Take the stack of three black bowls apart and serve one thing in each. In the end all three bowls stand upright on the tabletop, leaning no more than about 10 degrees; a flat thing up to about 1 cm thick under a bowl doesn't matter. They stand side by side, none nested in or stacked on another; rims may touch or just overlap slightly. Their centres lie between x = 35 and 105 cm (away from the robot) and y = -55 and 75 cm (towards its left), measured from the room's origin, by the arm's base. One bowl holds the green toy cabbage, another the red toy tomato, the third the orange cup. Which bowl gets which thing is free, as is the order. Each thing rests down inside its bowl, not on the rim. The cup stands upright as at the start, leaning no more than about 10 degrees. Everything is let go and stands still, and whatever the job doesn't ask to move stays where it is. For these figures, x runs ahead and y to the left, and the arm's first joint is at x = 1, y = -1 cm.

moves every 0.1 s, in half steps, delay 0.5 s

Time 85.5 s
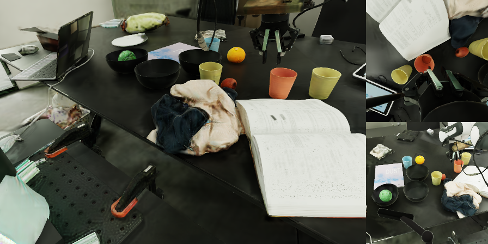C536 R569569421510599493416512552039e485459345

R508544491
R511554495
R510556500
R511552502
R511540505
R512530508
R512520508501500498492
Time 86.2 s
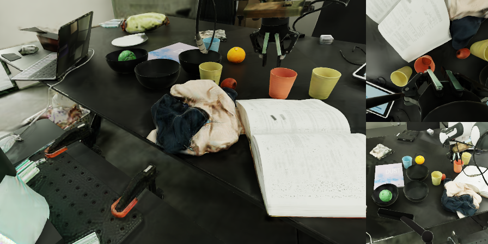C536 R569572420510599493416512552039e486460345

R512514508501500498492
R512512508501500498487
R512512508500500500493
R510512507500500500471
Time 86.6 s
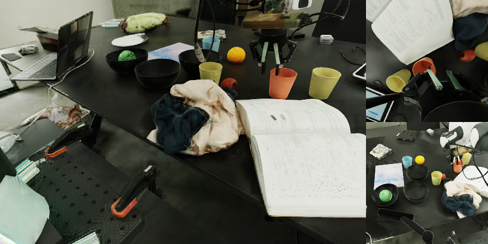C536 R569578419509599493416512552039e487462345

R510512507500500500477
R510510507500500500479
R509508508500500500489
R505506506
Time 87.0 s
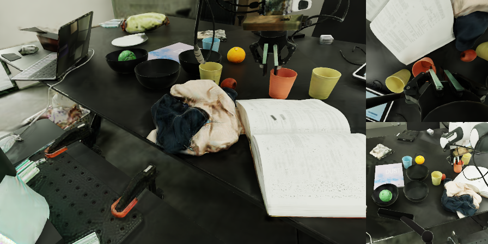C536 R569578419510599493416512552022e487463345

R501508503
R498508499
R495508497
R495508497
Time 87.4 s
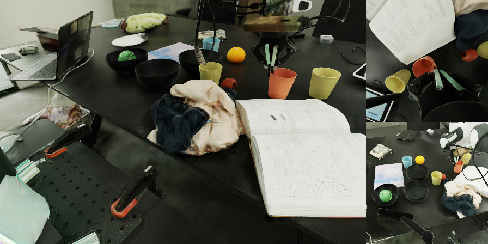C536 R571579420510599494416512552004e487464345

R493508495
R493508495
R492490497
R491472499
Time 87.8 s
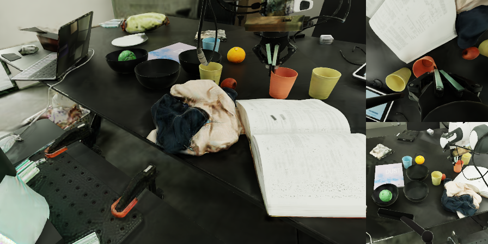C536 R571579420510599494416512553004e487464346

R472440512499490502497
R451410525499482502497
R452416521499484502497
R459430506496490502497
R469456489494496501497
R476476479494498501497
R480484476
R481484478
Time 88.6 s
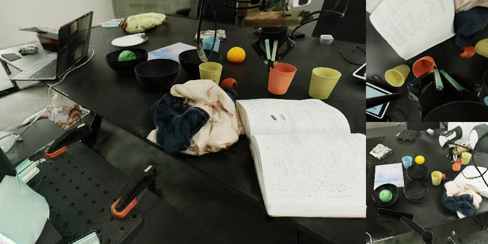C536 R569573425511599496413511548004e487463346

R482482480
R484486484
R487494487
R491502492
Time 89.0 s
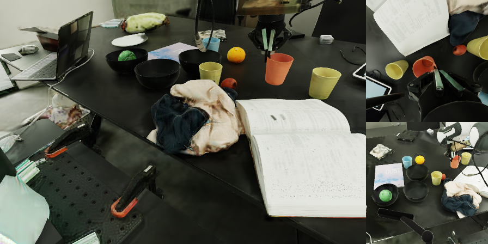C536 R567569426511599496412511546004e485459345

R498506496
R503506499
R506504502
R507502505
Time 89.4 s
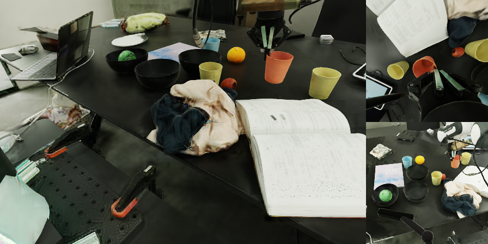C536 R566566424510599495412511546004e484457344

R505502506
R505502506
R505502506
R505502506
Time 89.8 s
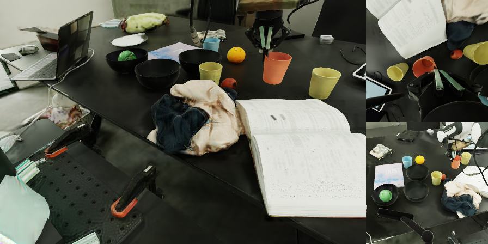C536 R565567423510599494412511545004e483456344

R505502506
R505502506
R504504505
R504504505
R502506504
R502504504
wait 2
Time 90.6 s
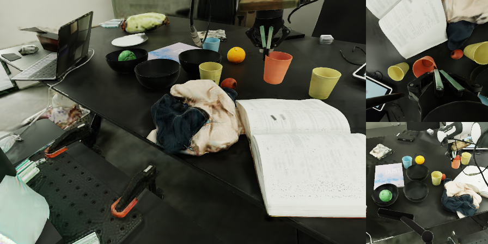C536 R565567423510599494412512545004e484456344

hold
hold
hold
hold
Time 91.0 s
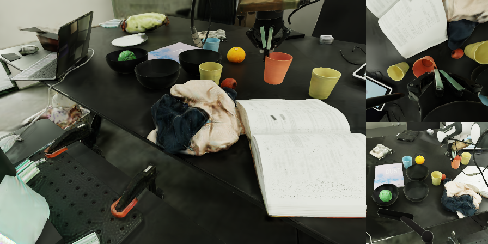C536 R566567424510599494412512545004e484457345

R484496509500496500497
R470492519500492500497
R449486535500482500497
R432480546500474500497
R429476544500470500497
R425472543500464500497
R420470540499460502497
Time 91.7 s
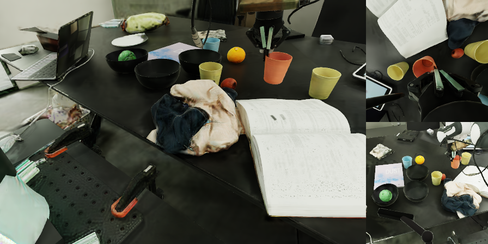C536 R565567425511599495411512545004e483457345

R423470532499460502497
R420470532499456502497
R417468533499454502497
R428472524499460502497
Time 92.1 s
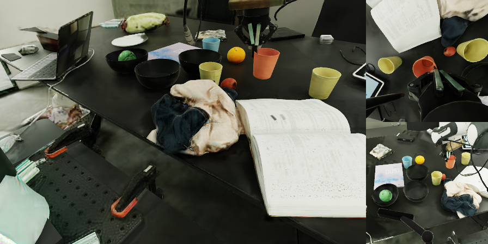C536 R556566434512599496407512535004e480456347

R427472525500458500497
R425470529500454500497
R435474521500460500497
R430474527502458501497
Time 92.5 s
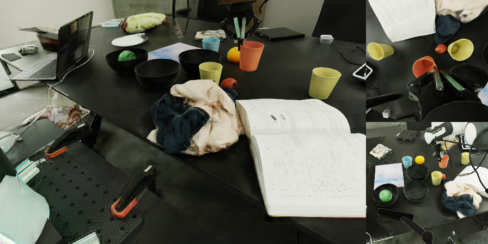C536 R545563442512599498402512516004e477454349

R428474531502456501497
R435478528500458500497
R431482533500458500497
R428488538500458500497
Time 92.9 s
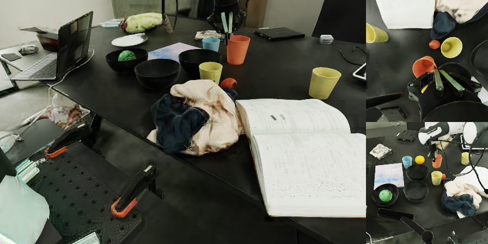C536 R535560448512599500401512498004e474452350

R429492541500458500497
R430510542500460500497
R434528547500460500497
R445536542500466500497
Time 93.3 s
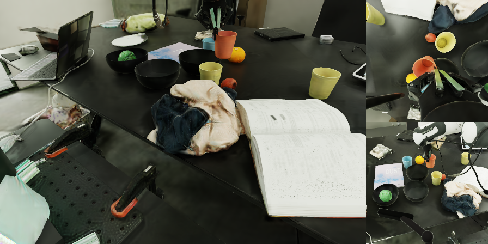C536 R525558455511599502403511477004e471451351

R461560539503476499497
R476576535504484501497
R485584529504490501497
R494576523504492501497
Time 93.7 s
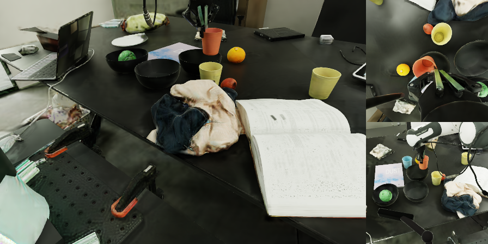C536 R515559460511599503408511462004e469452353

R502564518504494501497
R506538516504494498497
R507520515504494498497
R505506513504496498497
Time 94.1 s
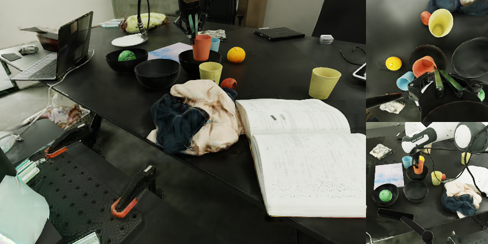C536 R508570464510599503411510455004e469458356

R505504511
R503504509
R504506508
R504506508504496498525
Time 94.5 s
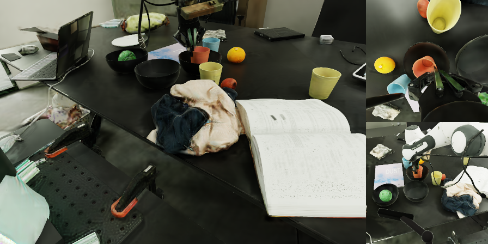C536 R508577465510599504412510454004e470462358

R504506508503496499525
R503506507503496499523
R504504508504496498514
R503500507503496499505
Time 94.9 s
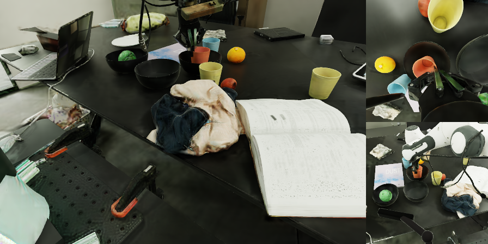C536 R508577465510599504412510454004e470463358

R502498504
hold
hold
hold
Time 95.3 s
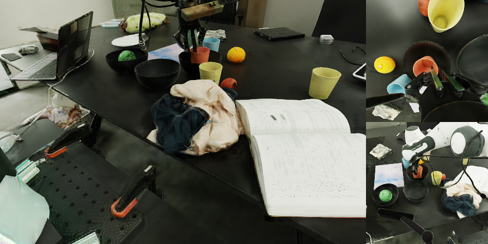C536 R509578466510599505412511454029e470463359

hold
hold
hold
R499482497
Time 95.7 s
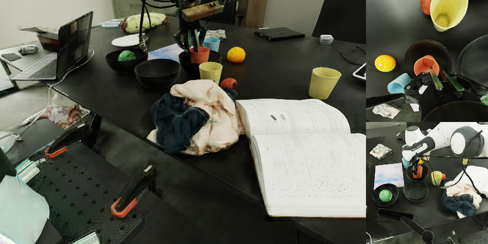C536 R509578466510599505412511453028e470464359

R499464497
R509434487498490503500
R516408472494480508500
R529410447493468514509
R537422428491462520509
R526448433492470519507
R525476425491466520509
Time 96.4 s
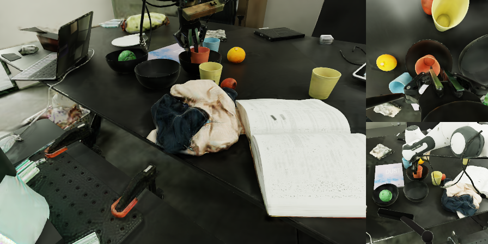C536 R510574467511599506414513451028e471462357

R519494423490462522510
R519504419489456527517
R526508419489452527509
R531514422491450528517
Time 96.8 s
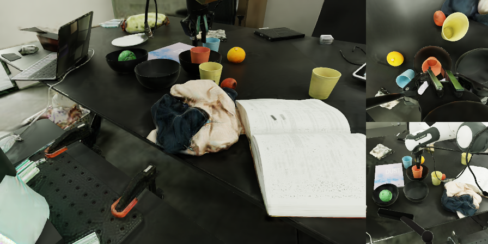C536 R518564462506600505422508438038e474458353

R532520428492450529508
R532524435492450529507
R533528440492452529500
R534528446492454529500
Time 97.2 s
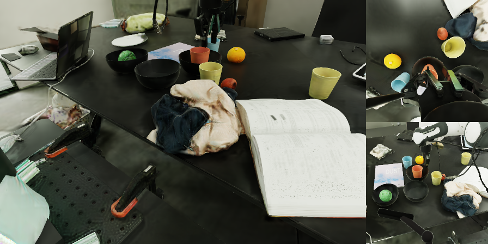C536 R526565450497600499439498421057e481458348

R533526452494460527500
R530522460496466524500
R517512478499478519500
R511512483500482514500
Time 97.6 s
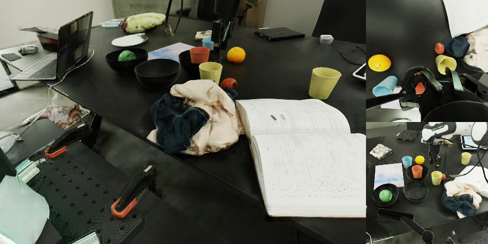C536 R534569438488599492462488408064e486462345

R507512486499484512500
R506512485498486511500
R506512485498488511500
R507510486499490509500
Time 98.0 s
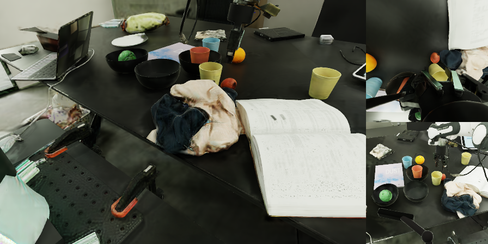C536 R539573431482597487478483404064e490468345

R507508486499492509500
R506506485497492508500
R503502488497494508500
R500504493498496506500
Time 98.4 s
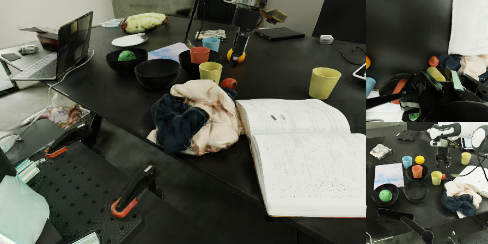C536 R541576429479597485486482403064e491473345

R496506495
R496504495
R493500495
R495496497
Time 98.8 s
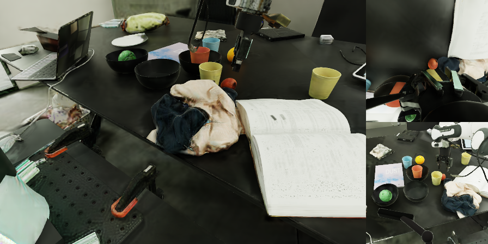C536 R543578428478596484490481402064e492475346

R495494497
R495494497
R495494497
R495494497
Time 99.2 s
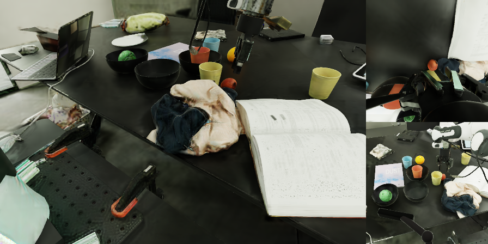C536 R543579427478596484490481402064e492476346

R497496498
hold
hold
hold
hold
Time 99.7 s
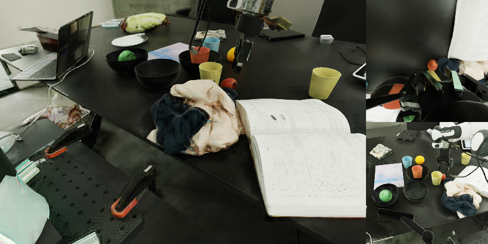C536 R543578427477596483491481402064e492477346

hold
hold
hold
R494520501
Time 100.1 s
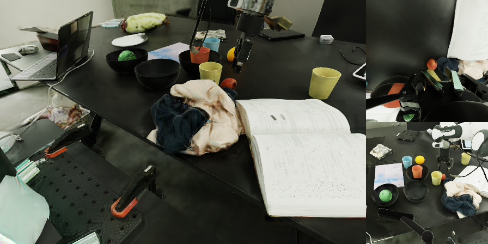C536 R542578427476596483491480402064e493478346

R488540504
R485554504
R484560506
R488554507
R491548506
R492538504
R493532503
R496524502
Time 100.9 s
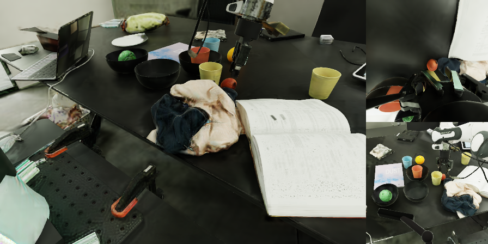C536 R540584426474595482491479403064e493479346

R497518501
R499512502501502496495
R499510502501502496495
R502508501501502496492
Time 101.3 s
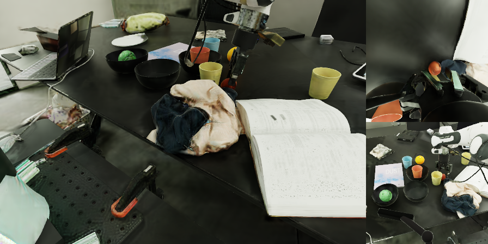C536 R539590426474595482492480402064e493482346

R502508501
R502508501502502494460
R502508501502502494460
R500506500499502494460
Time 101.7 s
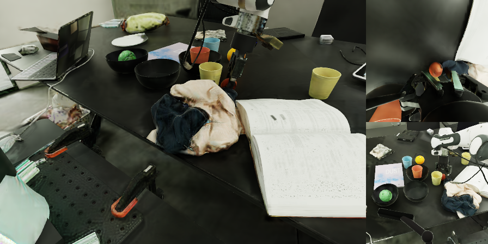C536 R538591426474595482492480402059e493483346

R501500496498502496460
R501498496498502496461
R501498496498500496461
R499498494498500499461
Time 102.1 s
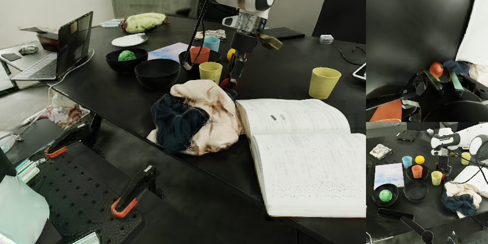C536 R538592427475595484492481402043e493483346

R499498494
hold
hold
hold
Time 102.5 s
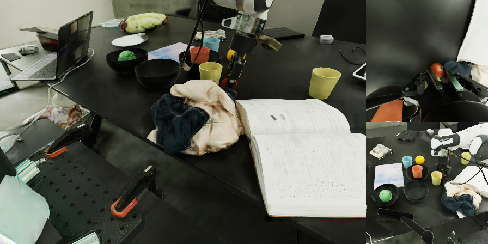C536 R539592427476596484491481402040e493482346

R503480507
R506462509
R516430509
R521404505
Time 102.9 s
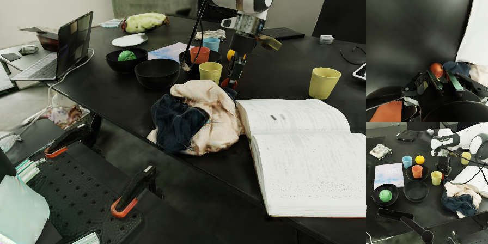C536 R539592426477596483491480402040e493481346

R527380499
R528364498
R518398498501500506490
R507438500502500508490
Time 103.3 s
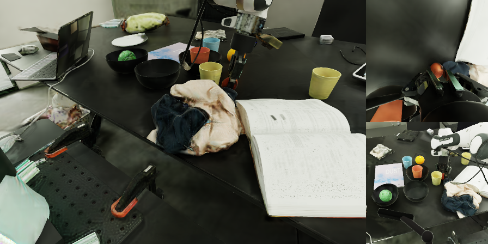C536 R540588427478596483490480402040e493479346

R497476501503498509490
R492498502502498511490
R492502502503498509490
R492502502503498509490
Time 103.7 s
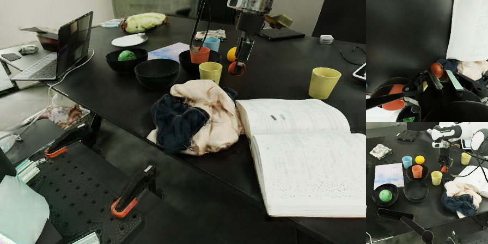C536 R545573426480596482489479403040e492475346

R495502504503498509490
R497500505503500507490
R500500507
R500500507
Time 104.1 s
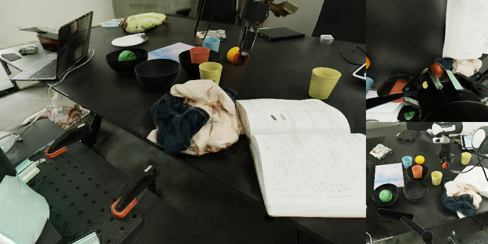C536 R545570426480596481489479403040e492473345

R501498506
R501498503
hold
hold
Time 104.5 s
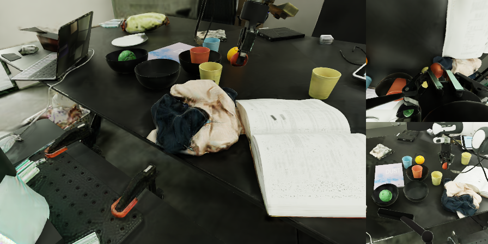C536 R545570426477596482491480403040e492474345

hold
hold
R496484499
R490466500502502497490
